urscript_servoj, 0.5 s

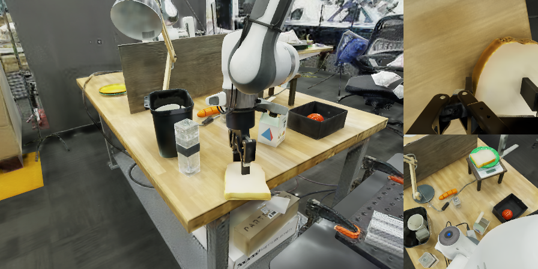R joints 0 27 16 -141 1 159 -56, 406 152 22, -17 8 -98, -90 38 19, 62. Camera 1 554 420, 73 -50 -46, -58 -82 -4
servoj([0.0007, 0.4630, 0.2797, -2.4539, 0.0248, 2.7713, -0.9802])
rq_move(76)

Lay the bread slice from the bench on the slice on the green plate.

servoj([0.0109, 0.3493, 0.2992, -2.4571, -0.0369, 2.6433, -0.9746])
rq_move(93)
